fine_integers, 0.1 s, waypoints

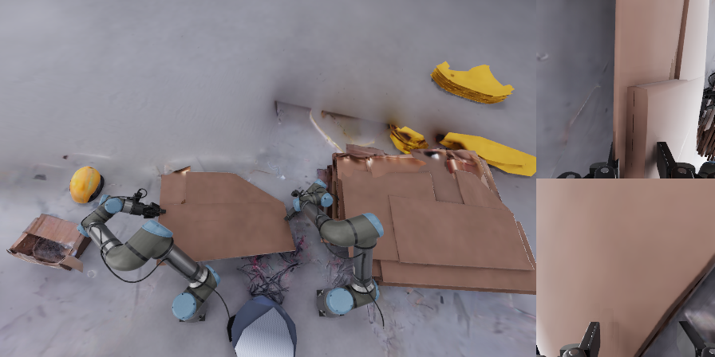R 485 -167 39, -51 66 -55, 34 -43 -84, 66. L 505 583 132, 0 -82 -58, 28 -55 79, 33. Camera -59 23 1620, 47 -4 -88, -3 -100 3
48518,-16656,3919,-20546,-7050,3806,6569,50493,58293,13232,21657,3112,-1555,3278

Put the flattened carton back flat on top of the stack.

49169,-16628,3926,-20511,-7058,3877,6560,50558,57939,13328,21653,3132,-1547,3
